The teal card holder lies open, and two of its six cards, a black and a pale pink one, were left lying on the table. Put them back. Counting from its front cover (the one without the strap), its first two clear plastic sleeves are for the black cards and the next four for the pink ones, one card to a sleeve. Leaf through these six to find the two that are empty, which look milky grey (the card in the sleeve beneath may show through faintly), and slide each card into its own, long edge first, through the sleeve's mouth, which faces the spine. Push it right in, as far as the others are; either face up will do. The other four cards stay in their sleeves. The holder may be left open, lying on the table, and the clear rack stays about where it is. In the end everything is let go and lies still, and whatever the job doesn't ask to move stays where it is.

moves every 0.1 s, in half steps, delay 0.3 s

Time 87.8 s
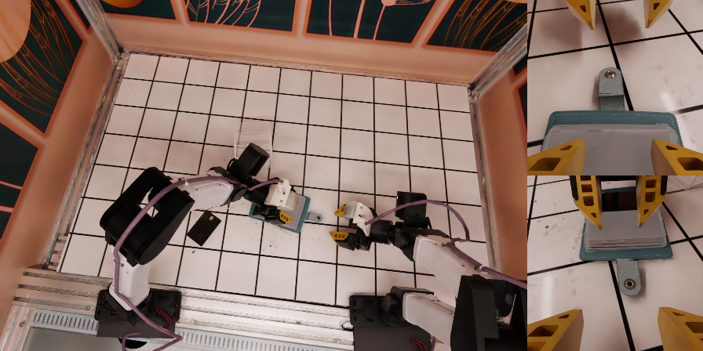C569 R547705298417550526532504595046 L524709305582550473469500405040

R502498504 L498504500
R502498504 L498504500
R502498504 L498504500
R500498504 L498504500
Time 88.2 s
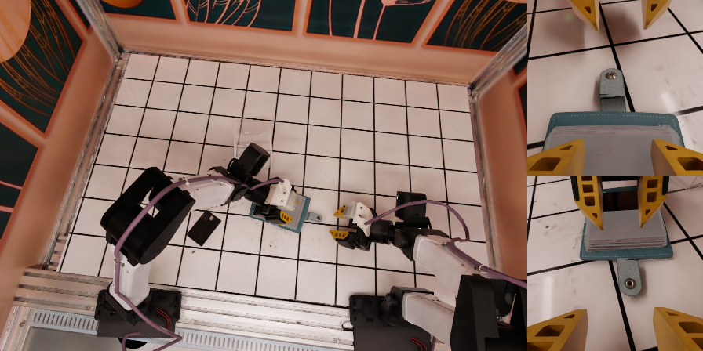C569 R547705297418550526532504595041 L525709305582550473469500405040

R500498504 L498504500
R500498504 L498504500
R502498504 L498504500
R502496504 L498504498
R500496504 L498504498
L498504500
hold
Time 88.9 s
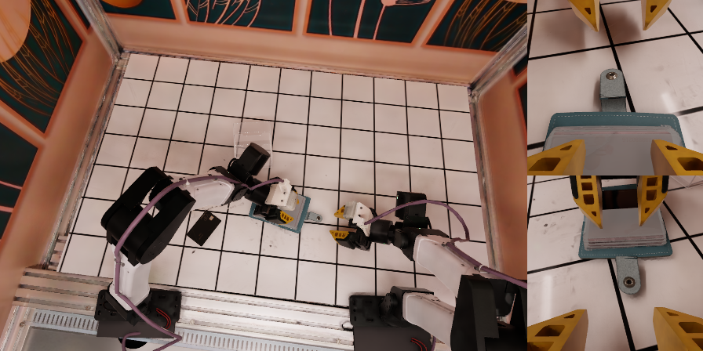C569 R547705298418551526532504595041 L525709305582550473469500405040

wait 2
L500484502
L504464504
L487452511503500508540
L470442517505500514540
L444436522510500521534
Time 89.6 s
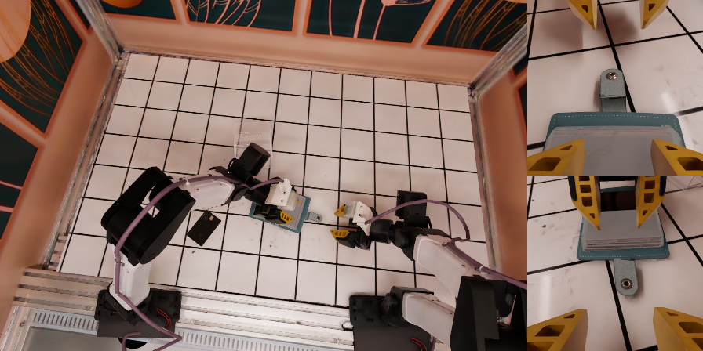C569 R547705298418551526532503595041 L525709305582550473469500405040

L422430526515502525515
L434432523514502517507
L427438514514504519500
L420446502514506523500
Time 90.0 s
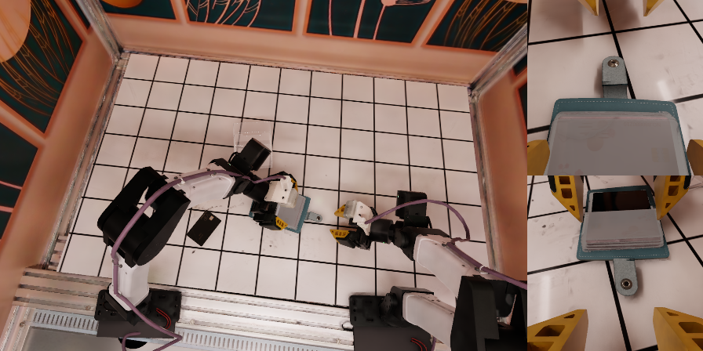C569 R547704298418551526532503595041 L519708308575561474470497405093

L438448499512506517500
L431446495518510518500
L424450488520514522500
L434452487518512518500
